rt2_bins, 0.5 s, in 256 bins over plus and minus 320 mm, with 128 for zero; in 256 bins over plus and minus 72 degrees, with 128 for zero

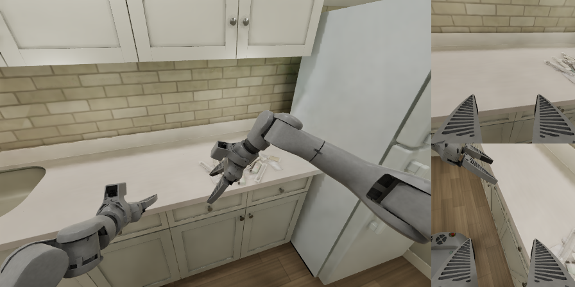R 555 47 158, 12 53 -84, 99 -3 12, 119. L 526 328 120, 83 10 -55, 15 -99 4, 119. Base. Camera 53 22 651, 86 1 -51, 1 -100 -1

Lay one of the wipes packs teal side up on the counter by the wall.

0 128 128 128 128 128 128 2 128 128 128 128 128 128 3 137 125 128
